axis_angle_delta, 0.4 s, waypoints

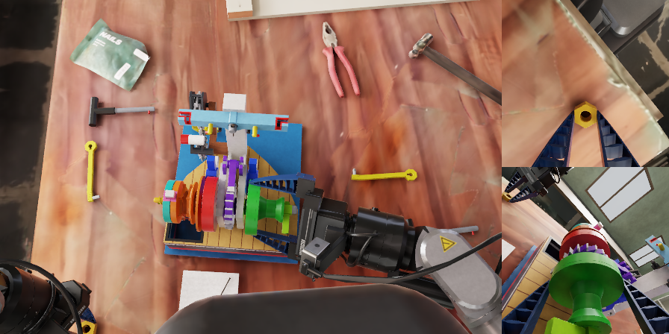R 314 -29 136, 35 92 -16, 64 -11 76, 90. L 155 284 16, -19 -21 -96, -77 64 1, 28. Camera 134 -7 775, 37 -3 -93, -7 -100 0

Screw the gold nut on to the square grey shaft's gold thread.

right position: 0.0 0.0 0.0; gripper: 7.4
left position: 0.1 -0.1 3.3; rotation: 0.07 0.53 0.85 3.5; gripper: 1.2
